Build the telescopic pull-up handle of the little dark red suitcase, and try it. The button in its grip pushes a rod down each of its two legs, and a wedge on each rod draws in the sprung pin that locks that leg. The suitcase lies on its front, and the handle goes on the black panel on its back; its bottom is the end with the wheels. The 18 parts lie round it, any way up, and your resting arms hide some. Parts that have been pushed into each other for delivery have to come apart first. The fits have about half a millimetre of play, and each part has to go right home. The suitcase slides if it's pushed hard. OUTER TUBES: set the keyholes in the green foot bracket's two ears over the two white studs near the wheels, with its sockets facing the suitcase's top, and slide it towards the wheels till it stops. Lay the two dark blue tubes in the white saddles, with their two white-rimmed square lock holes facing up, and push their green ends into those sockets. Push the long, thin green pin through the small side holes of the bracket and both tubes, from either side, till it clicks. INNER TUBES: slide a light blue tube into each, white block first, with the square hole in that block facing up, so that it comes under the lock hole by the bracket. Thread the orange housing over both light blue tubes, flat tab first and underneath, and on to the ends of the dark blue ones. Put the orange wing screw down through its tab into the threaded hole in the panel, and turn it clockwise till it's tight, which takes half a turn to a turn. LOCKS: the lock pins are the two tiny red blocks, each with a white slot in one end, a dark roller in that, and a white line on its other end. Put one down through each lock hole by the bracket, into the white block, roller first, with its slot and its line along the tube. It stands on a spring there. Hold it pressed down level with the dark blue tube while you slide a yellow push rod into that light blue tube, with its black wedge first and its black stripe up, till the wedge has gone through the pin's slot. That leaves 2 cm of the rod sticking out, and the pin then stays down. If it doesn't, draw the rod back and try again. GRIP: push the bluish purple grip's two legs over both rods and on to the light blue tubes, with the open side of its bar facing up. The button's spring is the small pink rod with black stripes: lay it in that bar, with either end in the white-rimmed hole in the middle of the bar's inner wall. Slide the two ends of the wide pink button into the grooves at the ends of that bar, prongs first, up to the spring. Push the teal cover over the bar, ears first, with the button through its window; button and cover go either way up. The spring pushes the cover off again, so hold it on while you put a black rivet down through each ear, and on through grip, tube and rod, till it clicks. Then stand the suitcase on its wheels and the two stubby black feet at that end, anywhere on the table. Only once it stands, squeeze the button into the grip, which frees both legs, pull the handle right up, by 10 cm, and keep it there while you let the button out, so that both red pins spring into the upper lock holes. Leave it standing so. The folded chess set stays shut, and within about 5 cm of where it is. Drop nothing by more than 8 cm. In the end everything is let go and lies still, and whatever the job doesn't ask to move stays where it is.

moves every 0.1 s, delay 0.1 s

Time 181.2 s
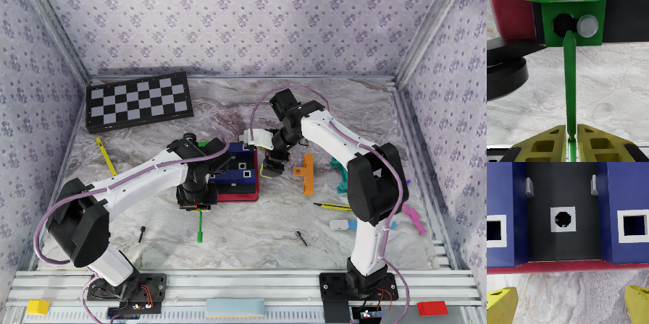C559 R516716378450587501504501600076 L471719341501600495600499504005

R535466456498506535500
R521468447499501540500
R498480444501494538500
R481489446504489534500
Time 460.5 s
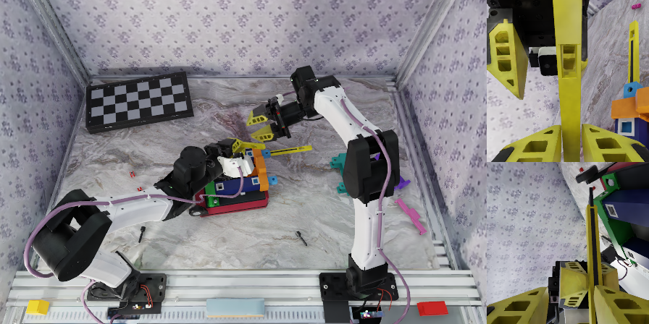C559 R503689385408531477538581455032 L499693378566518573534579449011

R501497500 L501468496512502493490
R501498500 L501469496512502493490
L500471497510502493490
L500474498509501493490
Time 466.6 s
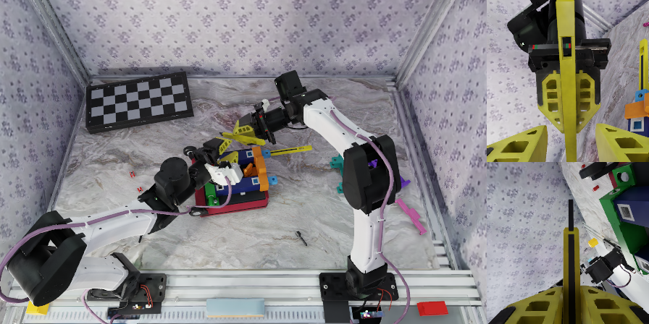C559 R493690381408531478538582457012 L492684370569505572538582458031

L493502494
L495501497
L496500497
L496499497
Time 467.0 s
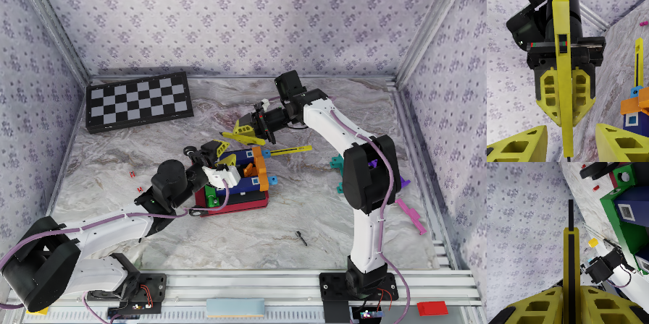C559 R493690381408531478538582457012 L492685369569506572537582457031

L496499497
L496498498
L497498499
L498498500
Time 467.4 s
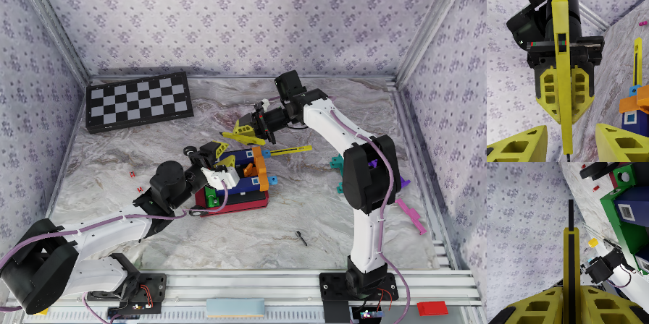C559 R493690381408532478538582457012 L491684368569506572538582457031

hold
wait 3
R514500501507500498490 L487493503494495495500
R528500502515500495490 L473486506489489491500
R547503501526498491490 L454477510481481485500
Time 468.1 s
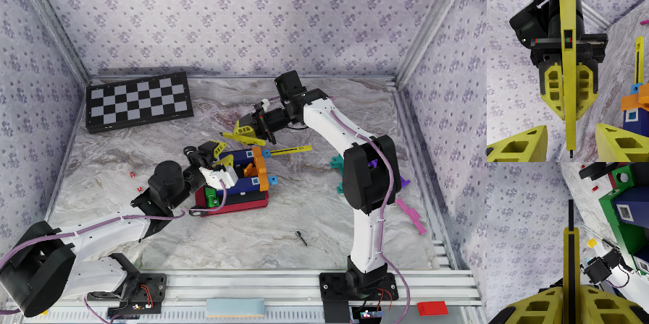C559 R493691381408533478539582459012 L489683368568506573539581457031

R563503500536497488490 L442474512475474481500
R571504497542492486490 L434476515470469479500
R572509491545487483490 L430480514468466478500
R568519485543481481490 L427492511465464480500
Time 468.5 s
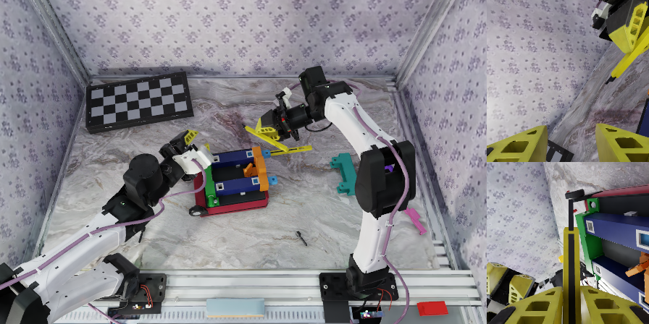C559 R511689384412548491548587491012 L471673371551510586563563455031

R565528481540476480490 L425503507462464481500
R561530480538471481490 L425511499461464483500
R557530478536468482490 L424516491460464484500
R551529476535464484490 L427522480458466486500
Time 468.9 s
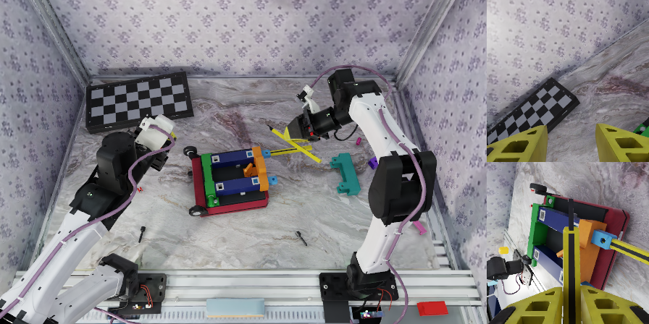C559 R530694382423564499559571537012 L448669374522532592587536467031

R546528474534462486490 L430528473456468487500
R538528474532459489490 L441532463456474487500
R533528474530458491490 L452533455457479486500
R526529475529457494490 L468530452461485486500
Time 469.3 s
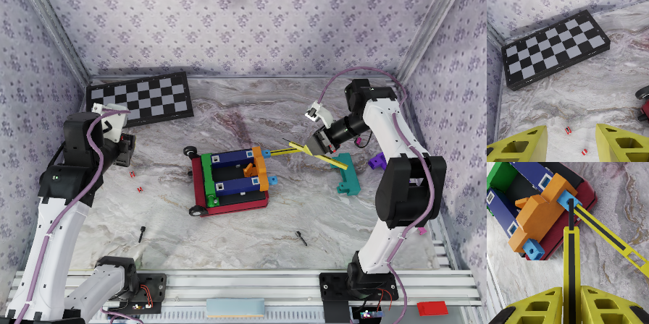C559 R543701377433575498546543577012 L423673368496563578598517492031

R521529474527456497490 L479522453467489487500
R515527476525460500490 L490516461474494489500
R510524479523463502490 L496511468479497491500
R504521483519469503490 L501506479486500494500
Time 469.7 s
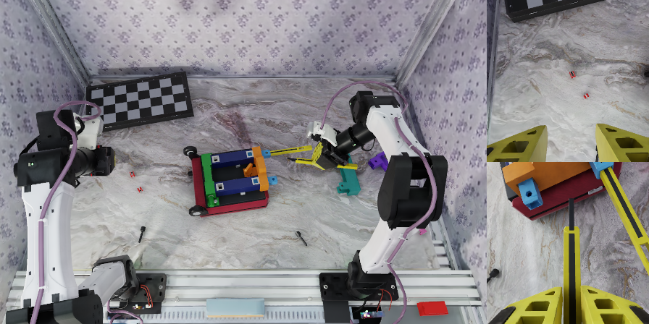C559 R548709372438578492510518598012 L413679356494584555600504505031

R500518487516474503490 L504502488492502496500
R495516489511483503490 L504500494495502497500
R490516489506489502490 L503498498497502498500
R486515489502494501490 L502497499
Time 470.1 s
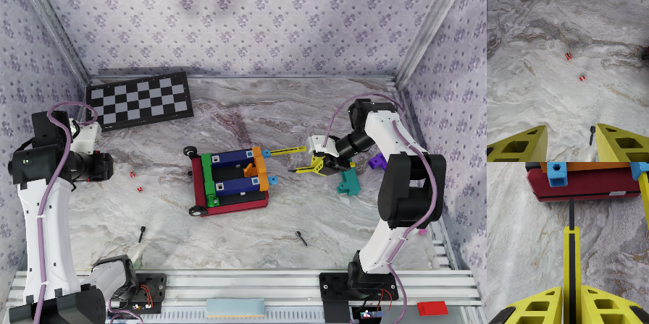C559 R548714370438578490486502599012 L413680352497588548600501505031

R483511491500497501490 L502496500
R489507492 L501497500
R495505493
R499504493497503501490
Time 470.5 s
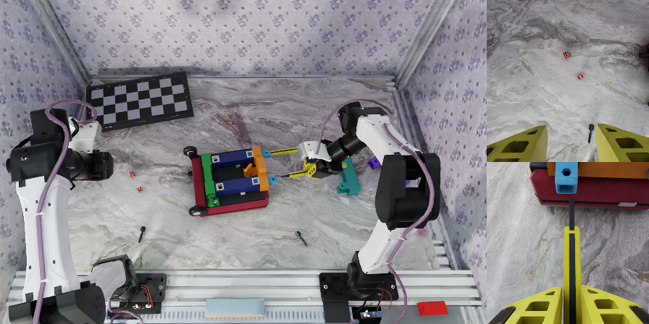C559 R544717369439578489479497598012 L414680352498588547600500504031

R500503492496503501490
R500503491495503501490
R500503491495503501490
R500502492496503501490
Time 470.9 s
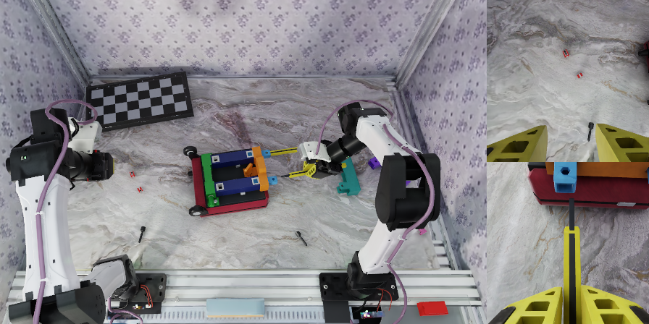C559 R544717368439578489480498598012 L414680351499589546600500504031

R500500495497502501490
R499499498
hold
hold
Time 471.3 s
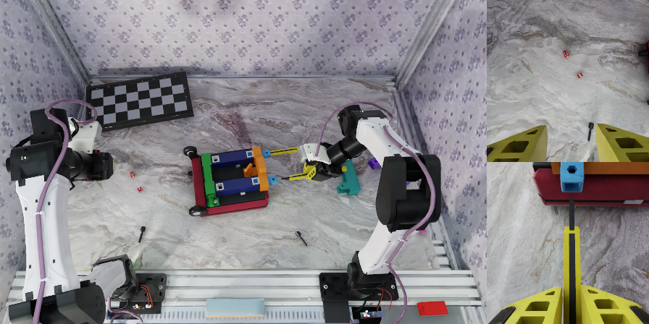C559 R544718367439578488481500598012 L414680351499589546600500504031

R495499499
R491500498
R488500497
R486500497
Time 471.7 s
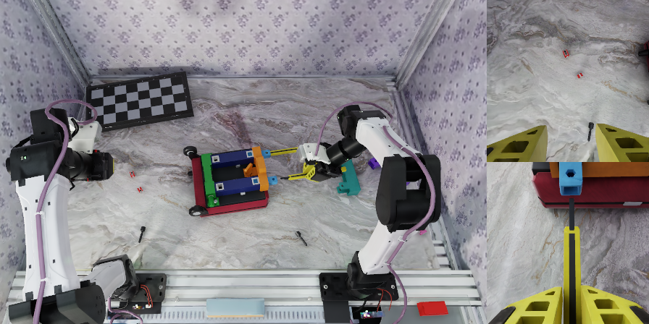C559 R542718366438577487482502598012 L414680351499589546600500504031

R485500498
R485500499501500501490
R485501500
R485500500
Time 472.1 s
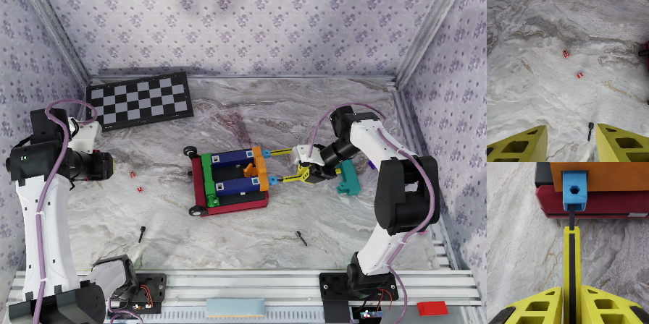C559 R539718365438577487482502598012 L414680351499589546600500504031

R490500501
R494500502
R497500502
R497500502
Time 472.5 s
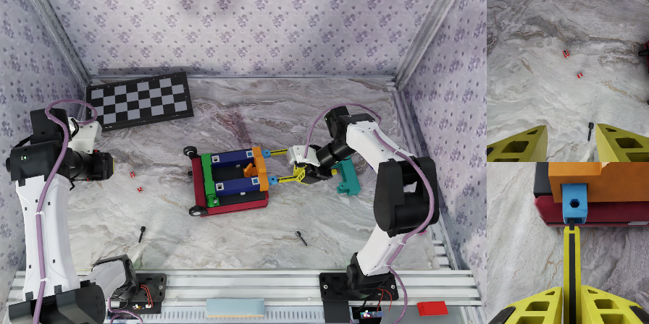C559 R536718365438577487482502598012 L414680351499589546600500504031

R497500502
R497500501
R497500501
hold
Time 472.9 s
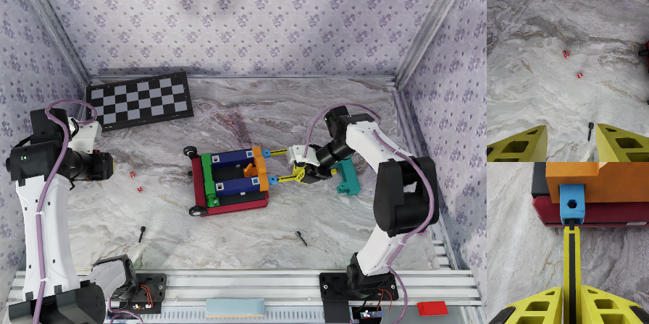C559 R536718365437577488482501598012 L414680351499589546600500504031

hold
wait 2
R499500499
R497500499
R496500499
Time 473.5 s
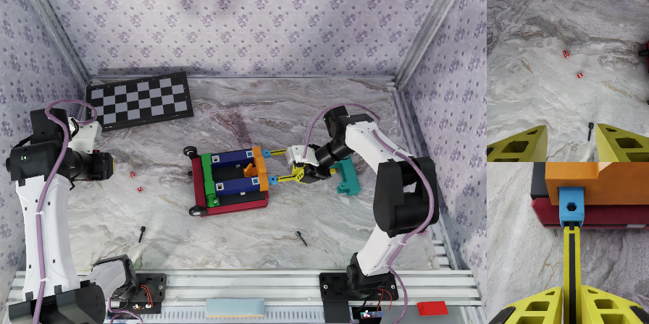C559 R535718365437577488482501598012 L414680351499589546600500504031

R495500499
R495500499
R495500499
R497500500
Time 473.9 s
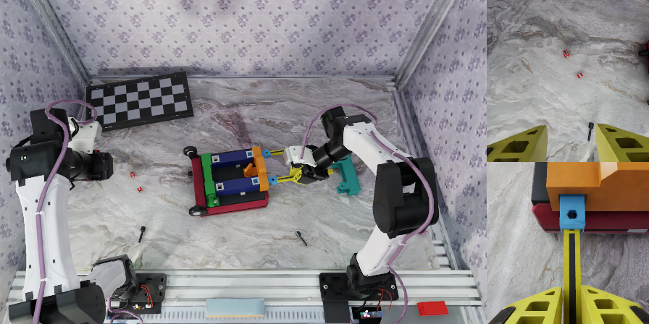C559 R533718365437577488482500598012 L414680351499589546600500504031

hold
hold
hold
R496500499
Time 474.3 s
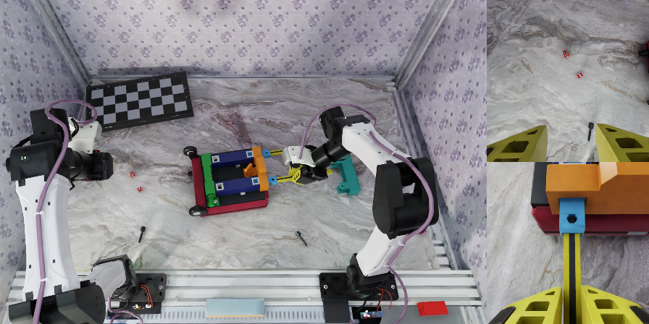C559 R533718365437577488482501598012 L414680351499589546600500504031

R492500499
R488500498
R487500498
R488500498
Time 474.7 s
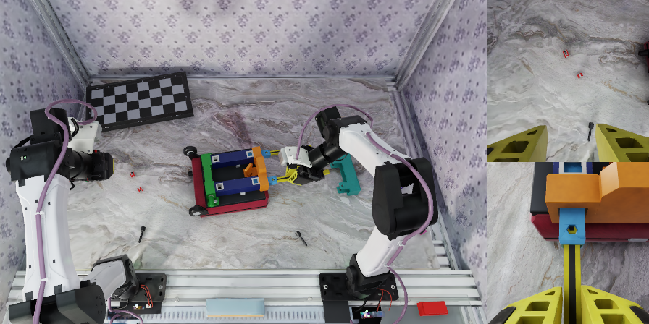C559 R530718364437577488481500598012 L414680351499589546600500504031

R488500498
R488500498
R488500498
R492500499
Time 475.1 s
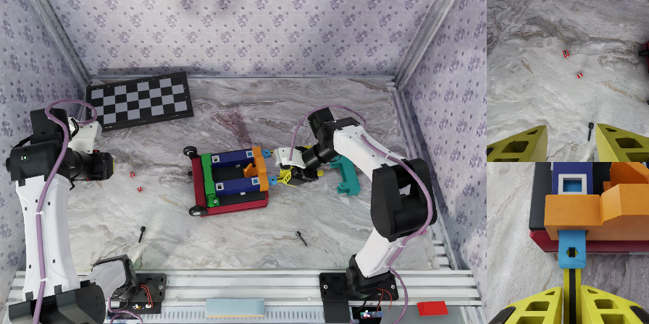C559 R526718364437577488481501598012 L414680351499589546600500504031

R496500500
hold
hold
hold
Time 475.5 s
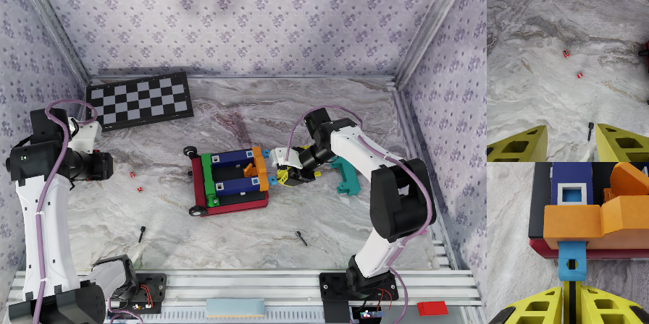C559 R525718363437577488482501598012 L414680351499589546600500504031

R500500501501500500521 L503514505497495498510
R501500501501500500521 L506528509495490496510
R501500501501500500517 L509550514491482495506
L510568516487476494500
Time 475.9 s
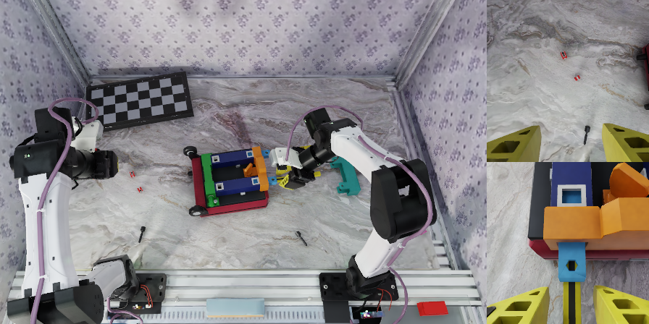C559 R524717363437577488482500598031 L416685354500590543600496509041

R501502500 L508574519486470496500
R501502500 L506573521489467498500
R507489501 L505566520492468501500
R512476503500501499500 L503560518495469503500
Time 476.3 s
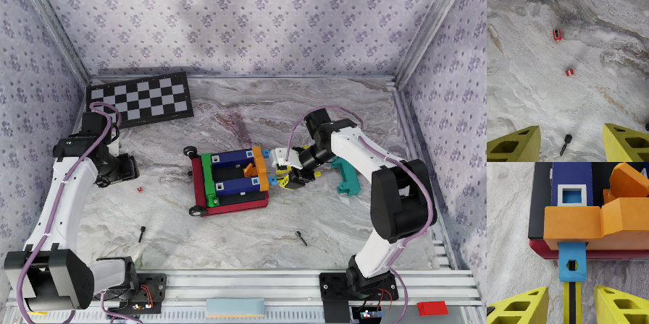C559 R524718363437577488482500598031 L421708359496596526594495533041

R521464502499506497500 L500549515497474504500
R527456502498512495500 L498543511498479505500
R538458496496522491500 L495535505499486504500
R545463492492531487500 L493531501499491504500
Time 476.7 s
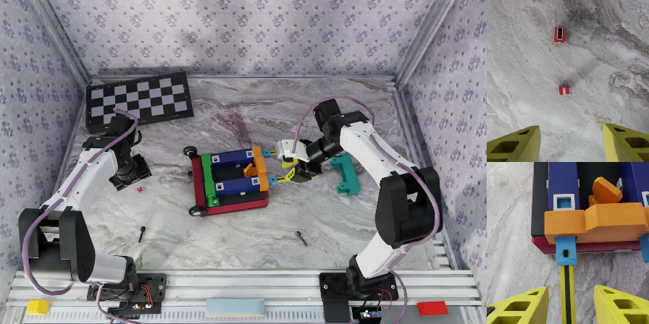C559 R529708365437577494489499599031 L422720364490597522586497551041

R552467490490539486500 L493521496499494504500
R555469491489544485500 L494515494498496504500
R556472492489548486500 L495511492498498504500
R556473493489549488500 L495511490497498504500
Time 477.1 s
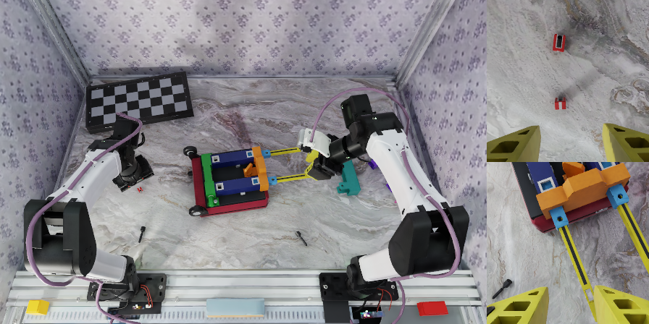C559 R543696362445583512525502597031 L422724366489596524584496555041

R556476494491551490500 L495511488496499504500
R557477495492551491500 L495510488495499504500
R556478494494551492500 L496508489496499503500
R556478495496552493500 L498505493497499502500
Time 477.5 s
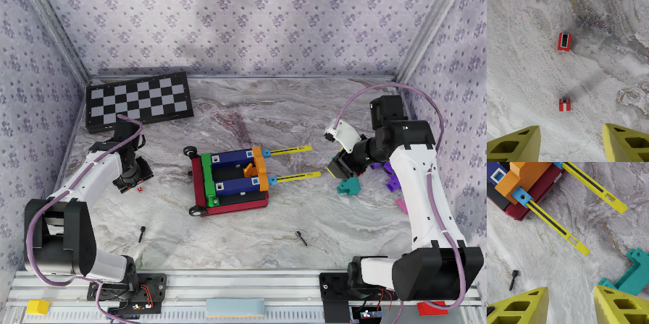C559 R558688360461587529567505574031 L421725365487596523583498555041

R554481495498550494500 L499504494
R552482496499548495500 L500502496
R546485497500542496500 L501502497
R541486499501537496500 L501501497
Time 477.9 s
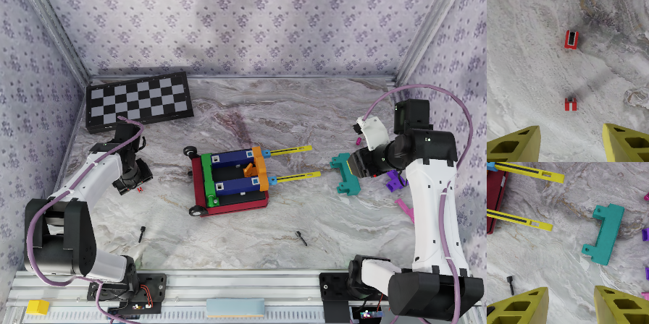C559 R571683358480589541593505536031 L420726364485596522583499556041

R534488500502529496500 L501501497
R529489500502524496500 L500501498
R522490501502517496500
R517491503502511496500
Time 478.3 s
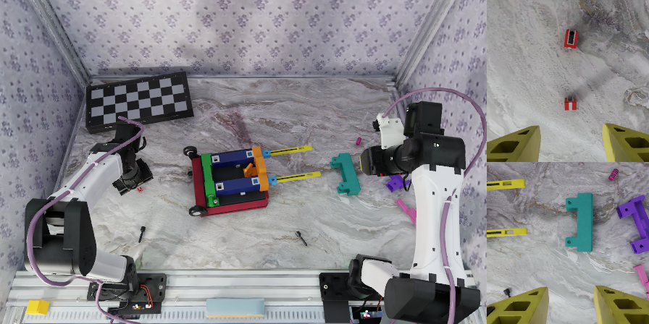C559 R578681356490589544599505511031 L420726364485596522583500556041

R514492503502507495500
R513492503502506495500
R513492503502505495500
R512492504503505495500
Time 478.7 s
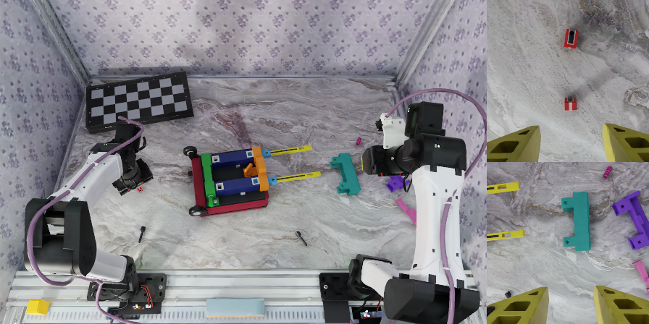C559 R579681356493589545600505507031 L420726364485596522583500556041

R510493503502504496500
R507496503502502497500
R504497502
R502499502
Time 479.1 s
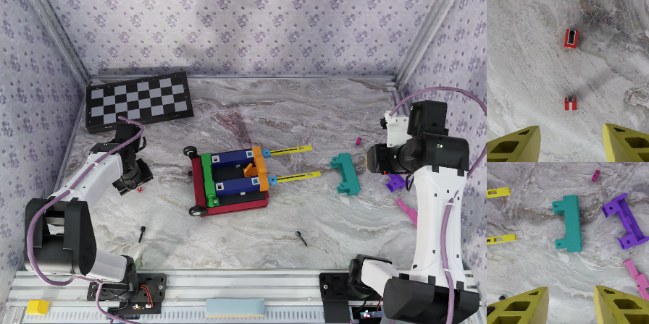C559 R582679357497589546600501503031 L420726364485596522583500556041

R500499502
R500499502
R500499502
R500499502
R500499502
R499499502
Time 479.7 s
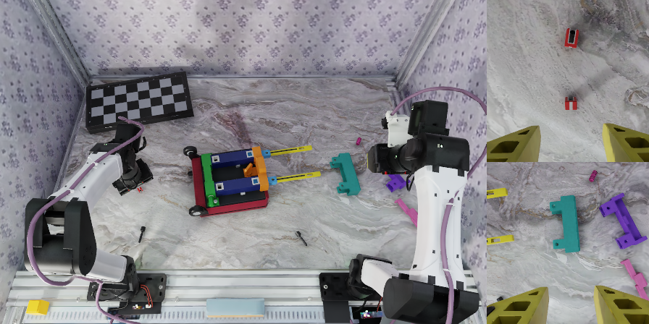C559 R582679357498589546600501503031 L420726364485596522583500556041

hold
hold
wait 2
L501511501
L501522501
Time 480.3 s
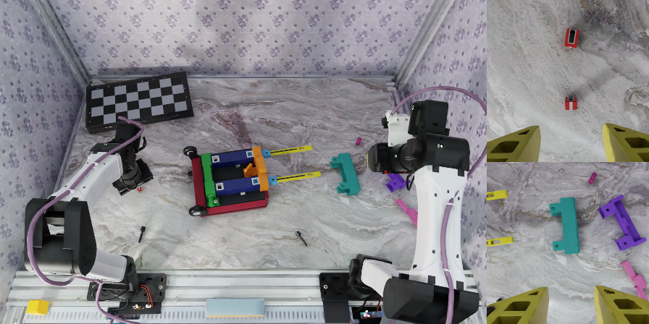C559 R582679357498588547600501503031 L420727364485597521583500556041

L500526503
L500520510503501500500
L500513517507501499500
L500512519508501499500
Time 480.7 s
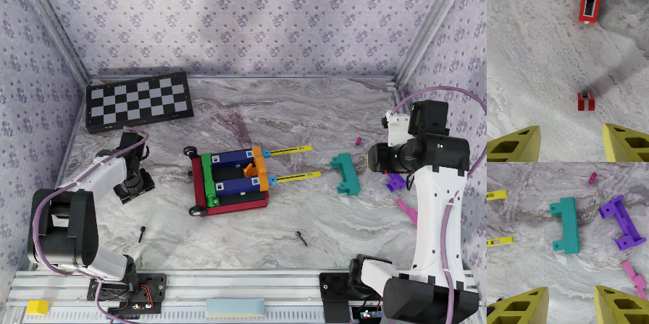C559 R582679357498588547600501503031 L420735360485598515583504556041

L500508516507501499500
L501502515506501499500
L501497514506501499500
L500497513505501500500
